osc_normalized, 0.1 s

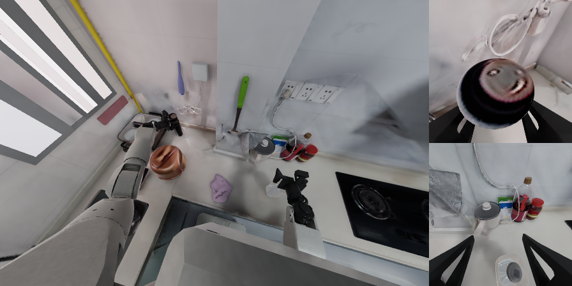R 447 -240 487, 93 1 -36, -1 -100 -3, 89. L 708 541 399, 81 -45 -39, -49 -87 0, 66. Base. Head 14 57. Camera 143 75 1102, 53 14 -84, 25 -97 0

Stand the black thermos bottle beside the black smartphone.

[0.000, 0.000, 0.000, 0.000, 0.000, 0.000, -0.98, 0.000, 0.000, 0.000, 0.000, 0.000, 0.000, 0.42, 0.000, 0.000, 0.000, 0.000, 0.000]
